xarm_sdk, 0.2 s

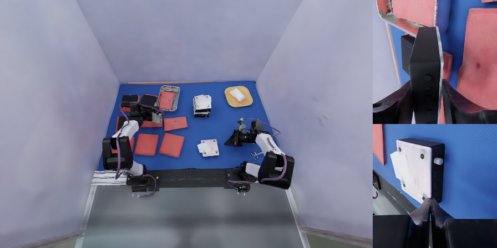R 186 -218 77, 31 73 -61, 2 -65 -76, 0. L 423 278 114, 67 -39 -62, -66 6 -75, 31. Camera -140 45 955, 47 -1 -88, -4 -100 0
right.set_servo_cartesian([185.8, -218.2, 76.5, -129.0, -12.5, -13.1])
right.set_gripper_position(0)
left.set_servo_cartesian([422.8, 277.8, 114.0, -129.8, -12.7, -109.9])
left.set_gripper_position(310)

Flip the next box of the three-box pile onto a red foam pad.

right.set_servo_cartesian([184.3, -218.1, 77.4, -129.2, -11.9, -13.0])
left.set_servo_cartesian([418.8, 277.9, 108.1, -131.3, -13.1, -109.5])
left.set_gripper_position(155)
